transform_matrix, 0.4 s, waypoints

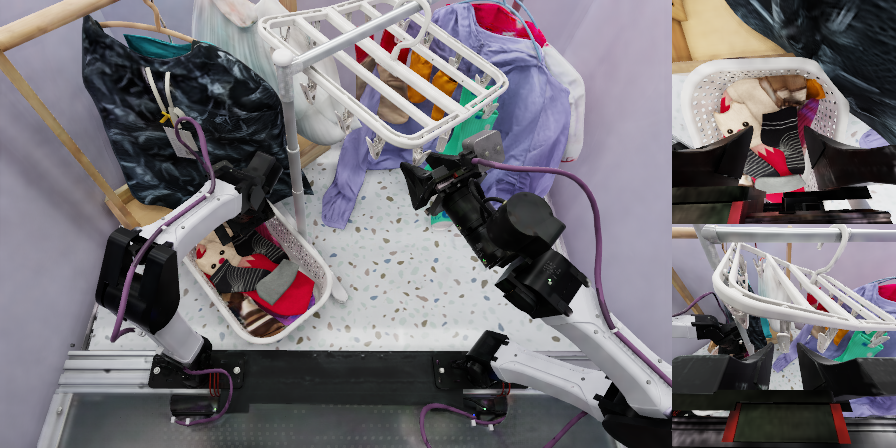R 242 -118 430, 87 49 11, 49 -87 1, 36. L 303 229 94, 34 39 -86, 63 -77 -10, 81. Camera -165 16 957, 49 -1 -87, 0 -100 1
right matrix: -0.099 0.492 0.865 0.242 -0.043 -0.871 0.490 -0.118 0.994 0.011 0.108 0.430; gripper: 0.036
left matrix: 0.696 0.634 0.336 0.303 0.511 -0.767 0.389 0.229 0.504 -0.099 -0.858 0.094; gripper: 0.081

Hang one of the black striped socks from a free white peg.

right matrix: -0.114 0.505 0.856 0.244 -0.063 -0.863 0.501 -0.114 0.991 0.003 0.130 0.432
left matrix: 0.720 0.614 0.324 0.299 0.491 -0.780 0.388 0.228 0.491 -0.120 -0.863 0.068; gripper: 0.080
